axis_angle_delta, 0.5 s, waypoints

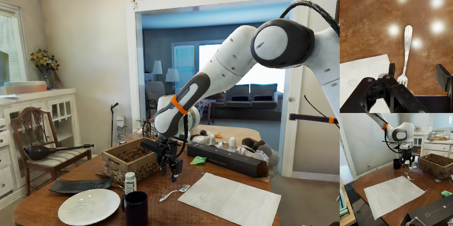R 599 -185 87, -1 1 -100, 93 -36 -1, 58. Camera 217 545 533, 45 -87 -20, -89 -46 -1

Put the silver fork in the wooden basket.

position: 0.7 -0.3 -0.4; rotation: -0.17 -0.23 -0.96 1.1; gripper: 5.9
